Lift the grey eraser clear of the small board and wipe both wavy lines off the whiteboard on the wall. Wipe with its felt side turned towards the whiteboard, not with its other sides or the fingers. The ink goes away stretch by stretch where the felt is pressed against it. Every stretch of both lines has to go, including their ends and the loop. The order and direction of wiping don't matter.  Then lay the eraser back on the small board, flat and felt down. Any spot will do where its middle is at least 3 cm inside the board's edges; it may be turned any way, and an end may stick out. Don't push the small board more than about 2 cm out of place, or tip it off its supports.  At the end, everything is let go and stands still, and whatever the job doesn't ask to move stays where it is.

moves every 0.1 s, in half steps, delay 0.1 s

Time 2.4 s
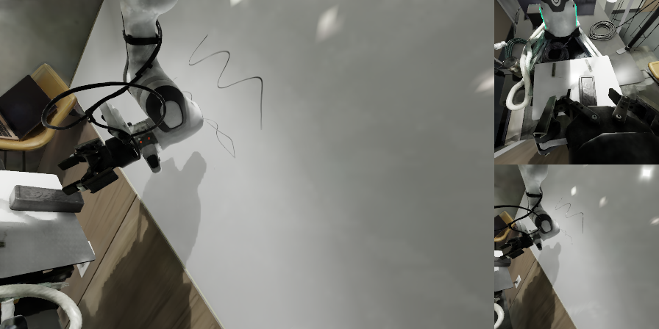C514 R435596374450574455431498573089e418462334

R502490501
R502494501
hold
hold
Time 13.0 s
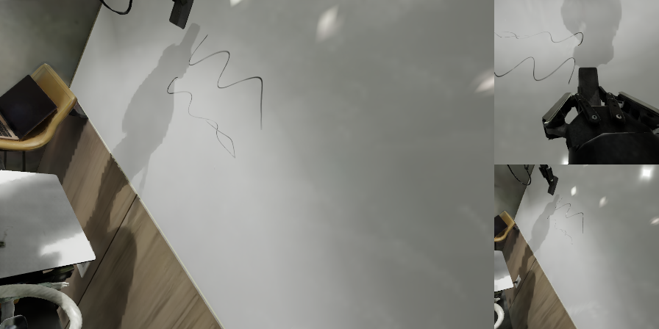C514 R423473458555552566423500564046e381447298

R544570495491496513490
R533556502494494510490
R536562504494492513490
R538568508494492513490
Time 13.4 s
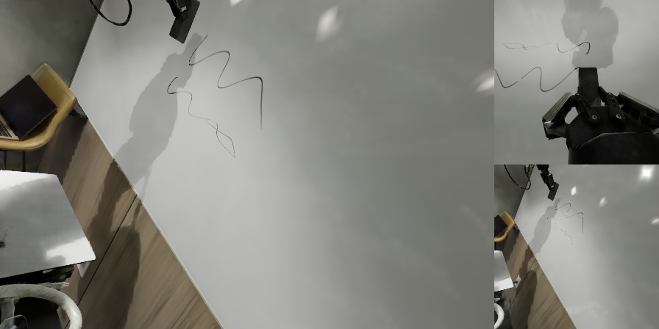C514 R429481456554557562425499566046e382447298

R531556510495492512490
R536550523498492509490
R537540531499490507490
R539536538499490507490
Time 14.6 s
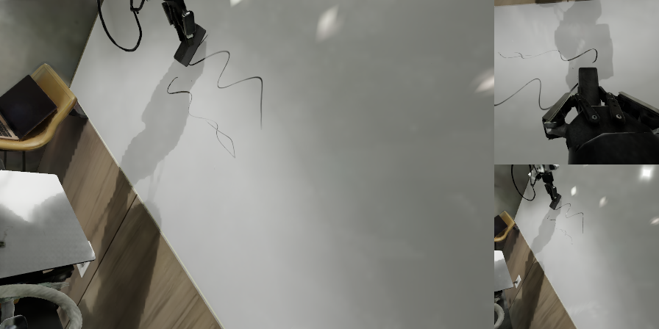C514 R440494459549564559425497566046e389447305

R521496537503494500490
R521498537503494500490
R523498535504494498490
R521498534503494497490
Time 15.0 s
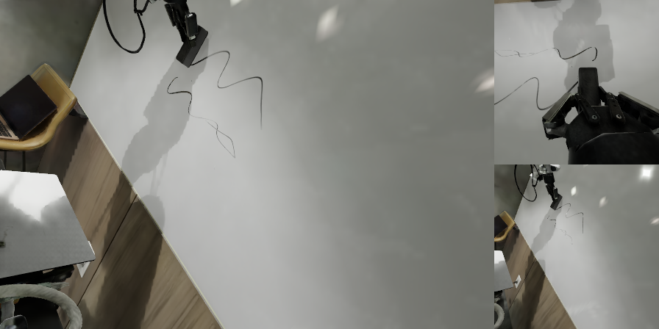C514 R441494461549564559425496566046e390447307

R519498530504494498490
R516498527503494500490
R515496523503494500490
R513496522503494500490
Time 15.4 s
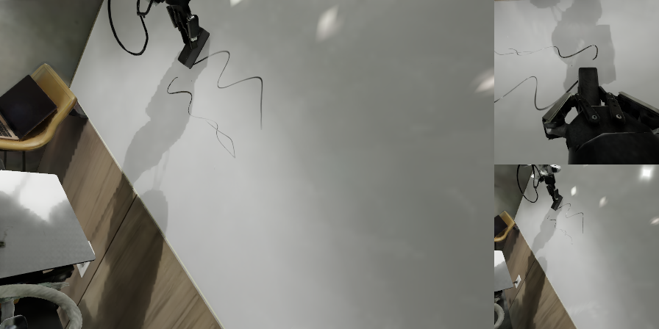C514 R442494462549564559425497566046e392447309

R512498520503494500490
R512498520503494500490
R510500519
R507500514
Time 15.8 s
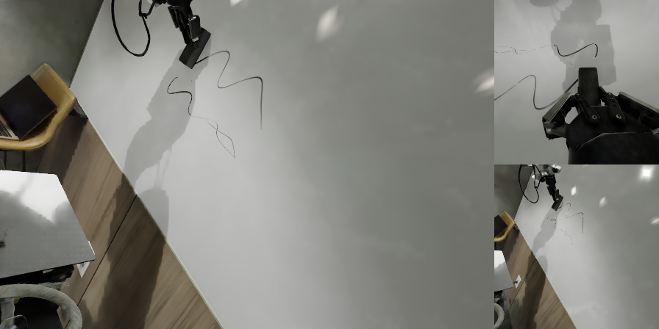C514 R443493463548564560424496565046e392447309

R505500512
R505500512
R523500491498498496490
R539500470496498492490
R560498448493498489490
R581496427490500487490
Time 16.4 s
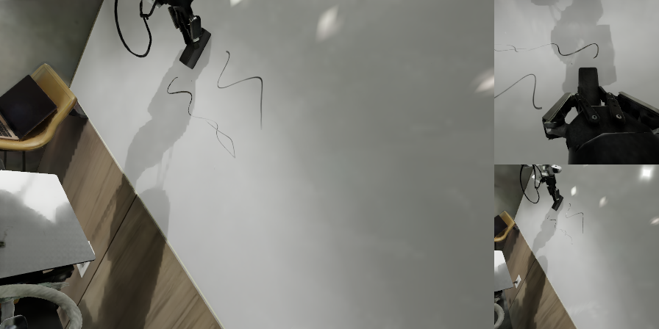C514 R443493463548564560423498564046e392448309

R584496422490502487490
R587494414492502485490
R584492411490502484490
R578496417490502487490
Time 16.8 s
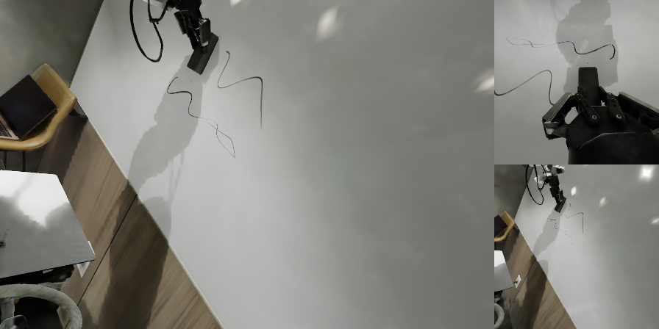C514 R454493455552564557423507563046e391447306

R574494413490502487490
R571496413490502487490
R565500421490502487490
R565502421489502485490
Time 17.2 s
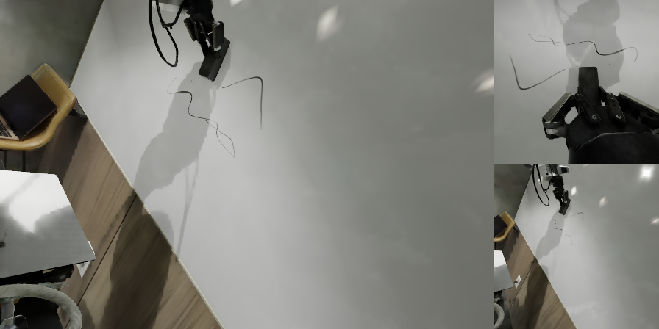C514 R464493447556563553424515563046e390446302

R566506422489500485490
R559506427490500484490
R563508425489500482490
R567508421487500481490
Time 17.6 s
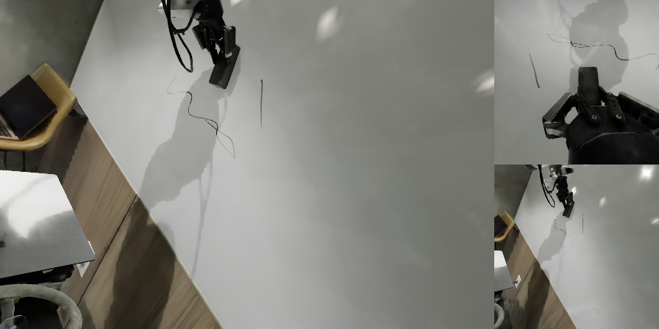C514 R476494437561562549425525562046e389446300

R561508426489500482490
R562506424489500482490
R565510424487500481490
R560510430487500481490
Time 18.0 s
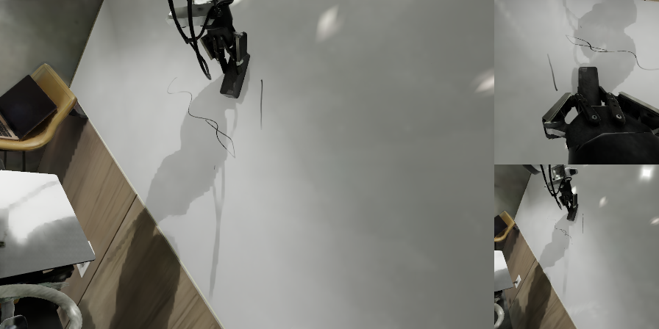C514 R486495429566560545428535560046e389446298

R565512429487500481490
R565512427486500480490
R557506430487500481490
R558514431486498480490
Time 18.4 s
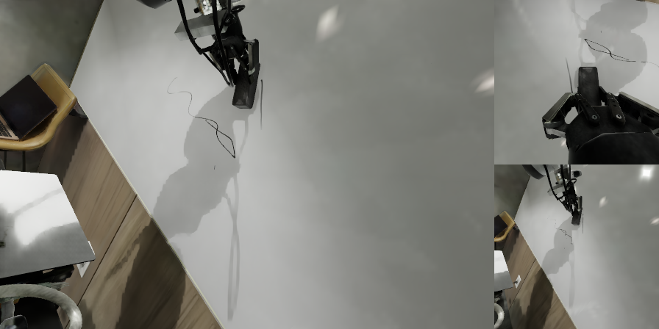C514 R497497420572557540432546557046e389446298

R559524434486498480490
R552530442486498483490
R540556456492500488490
R527576468495500490490
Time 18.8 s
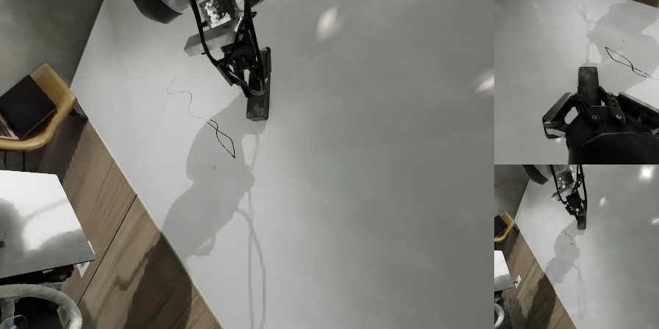C514 R507499410578552536437558552046e390446298

R517580480
R506590492
R497594503
R494588508506502502490
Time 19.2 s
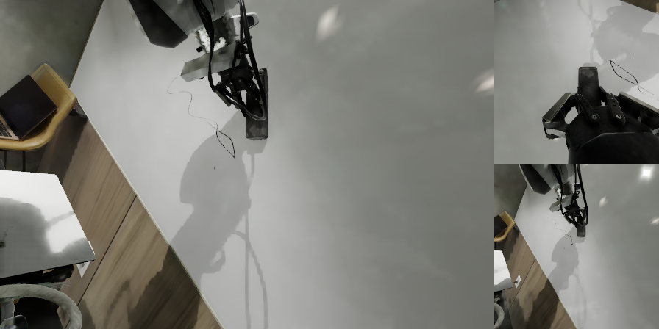C514 R512511407580550534440563549046e394446301

R487592515508502506490
R482592519509502508490
R483582520509502508490
R464564533514502512490
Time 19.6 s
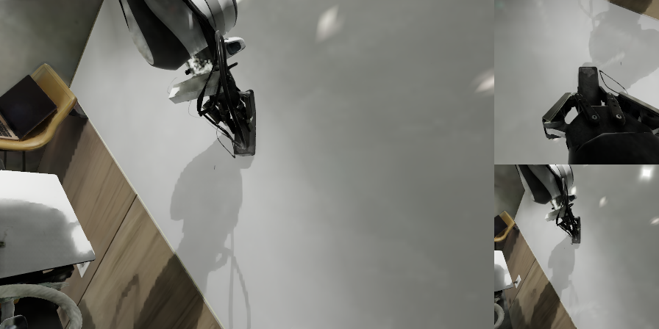C514 R511524409578551535438560550046e399447304

R446546548515504516490
R441530554518502516490
R427514564519502518490
R420504569520502520490
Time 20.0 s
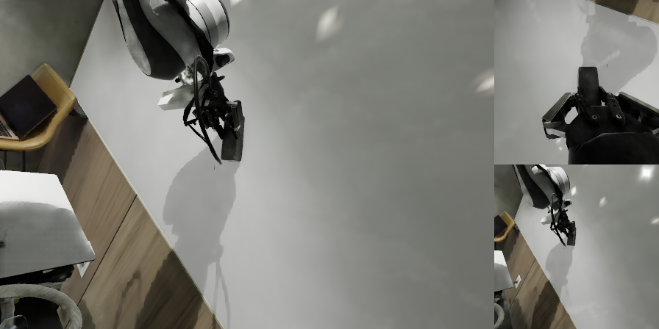C514 R506532412575554537435555553046e402448306

R422498567520502520490
R416492571520500520490
R410484568520500520490
R417486563519500518490
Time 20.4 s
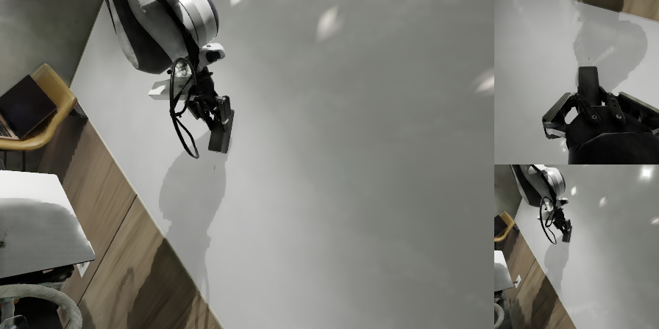C514 R496533422570558542430543557047e401448307

R419484565519500518490
R420484563517500517490
R427486558517502517490
R427490561517502517490
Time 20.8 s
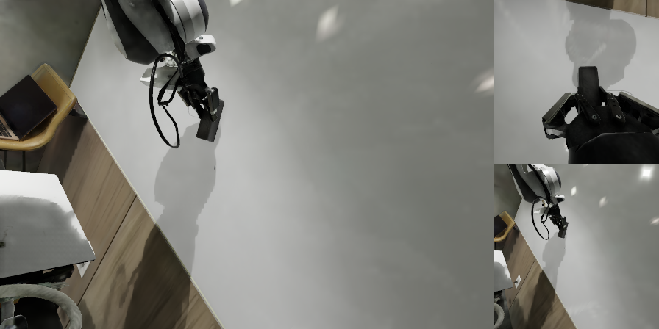C514 R484531431565560547427533560047e400448308

R426492563516502519490
R433498561514502517490
R430500564514502517490
R429502568516504519490
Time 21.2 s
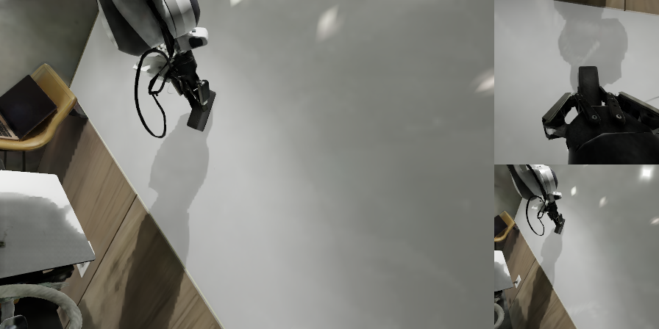C514 R474530439560562551424523561047e399448310

R434502565514504517490
R430500569514504517490
R428496570514504517490
R435496568514506514490
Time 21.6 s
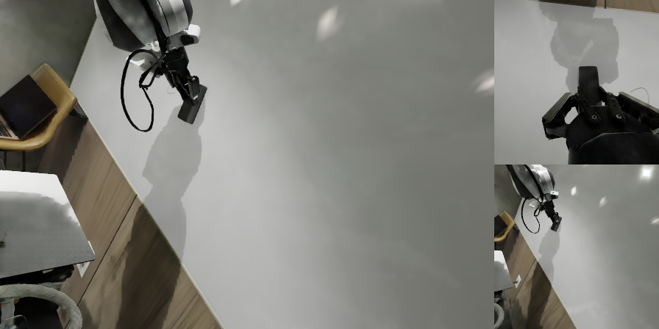C514 R465531448555563555422514561047e400449312

R432496571514506514490
R432496571513506516490
R437498568511506515490
R435496571511506515490
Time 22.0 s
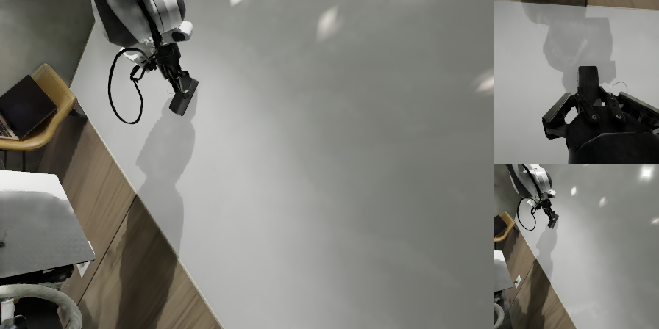C514 R454530457550563559421505561047e401450315

R438496570511506515490
R437494568511506515490
R457496553509508511490
R466498550508508509490
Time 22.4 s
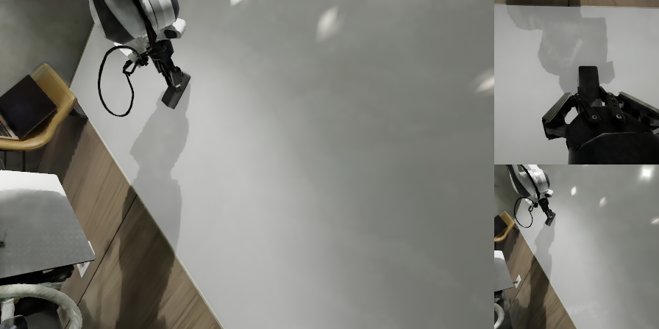C514 R445531465546564562421497561047e403451319

R472498545508508509490
R474496543508506506490
R476492540508506506490
R480494538506506505490
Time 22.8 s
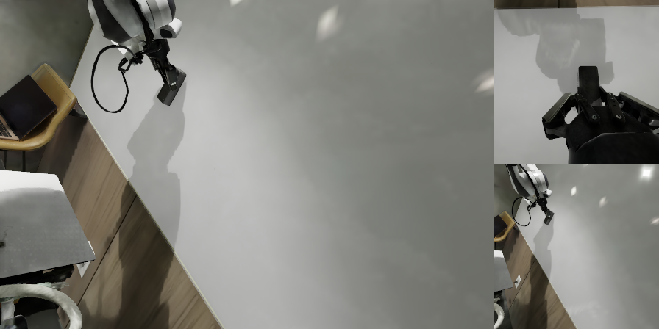C514 R440531469544564563422493562047e404452322

R483490535506506505490
R486492535506506502490
R486490532506506502490
R484486528506506502490
